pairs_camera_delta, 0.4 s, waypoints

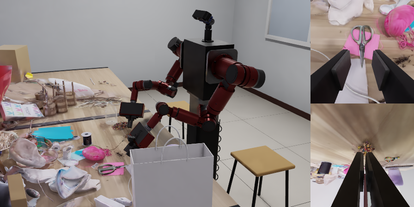R -159 138 1976, -12 92 -37, 99 6 -16, 3. L -134 241 1592, -64 77 3, -35 -32 88, 34. Camera 857, 0 -94 -34

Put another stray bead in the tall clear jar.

R: position x=-9 y=-17 z=+5 rotation rx=+0.2 ry=-20.6 rz=+9.1 grip=-3 | L: position x=+0 y=+0 z=+0 rotation rx=+0.0 ry=+0.0 rz=+0.1 grip=+1
